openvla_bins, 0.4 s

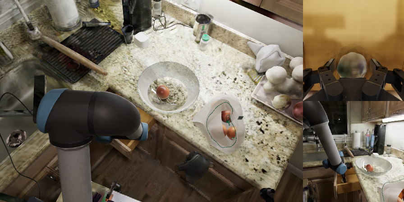R -171 130 1251, 9 41 91, 79 52 -31, 69. Camera 1010, 0 -51 -86

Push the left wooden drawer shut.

128 123 119 127 128 128 210
